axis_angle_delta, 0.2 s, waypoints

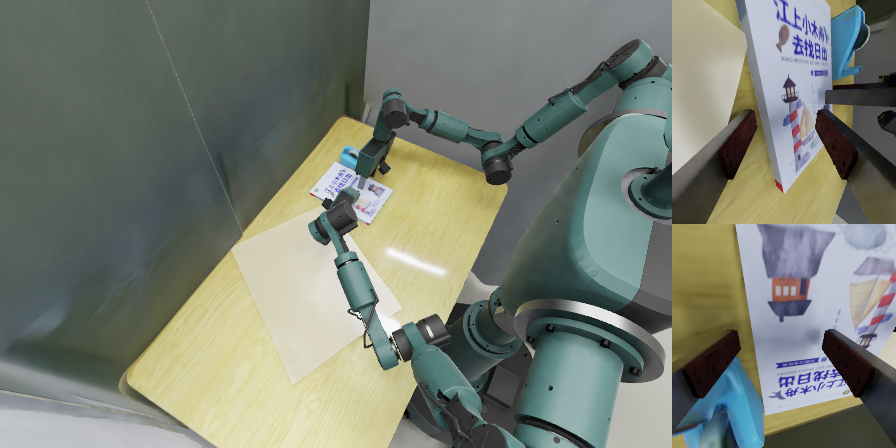R 503 -202 25, 7 23 -97, 1 97 23, 63. L 501 -75 33, 14 -71 -69, -16 -71 69, 45. Camera 210 464 967, 27 -44 -86, -86 -51 0

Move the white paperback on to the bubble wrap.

right position: 0.0 0.0 -0.2; rotation: -0.96 -0.14 -0.22 0.2; gripper: 6.3
left position: 0.0 0.0 0.0; rotation: 0.60 0.18 0.78 0.1
